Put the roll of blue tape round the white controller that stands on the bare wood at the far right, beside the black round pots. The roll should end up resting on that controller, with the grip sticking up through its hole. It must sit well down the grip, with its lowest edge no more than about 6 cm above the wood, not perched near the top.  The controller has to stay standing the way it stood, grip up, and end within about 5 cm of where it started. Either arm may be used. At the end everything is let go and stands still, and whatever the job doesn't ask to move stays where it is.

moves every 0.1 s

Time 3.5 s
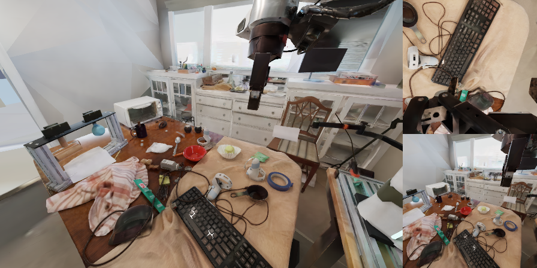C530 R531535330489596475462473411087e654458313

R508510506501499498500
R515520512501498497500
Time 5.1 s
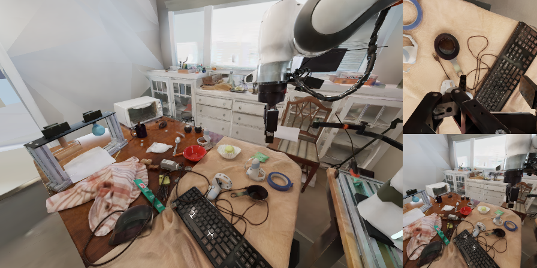C530 R555566347508598480467484407066e653458315

R524534522503496496500
R519526518502497498500
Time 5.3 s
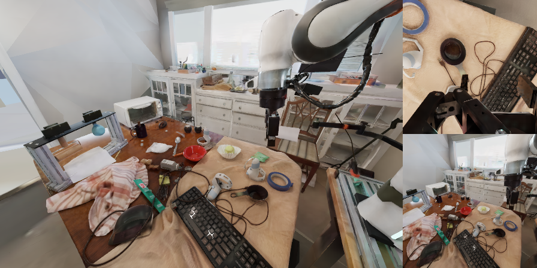C530 R559571349511598481468485407064e652458315

R519528518502497498500
R520530519503497497500
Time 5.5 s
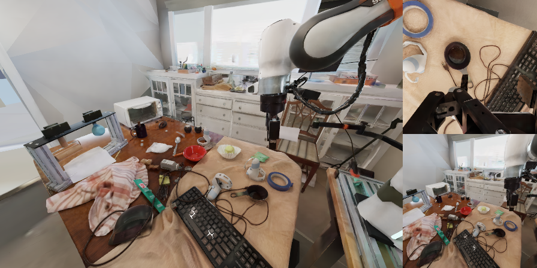C530 R561574351513597481468486406064e651458316

R524535521503496497500
R518527517503497498500
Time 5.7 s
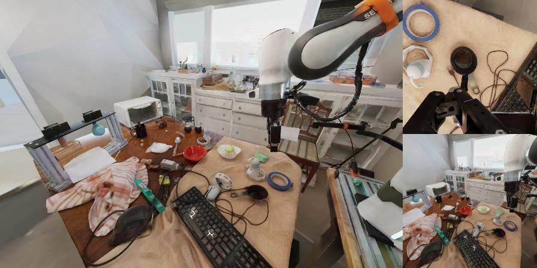C530 R565579354515597483469488406064e650458317

R519529517502497498492
R520531517503497497492
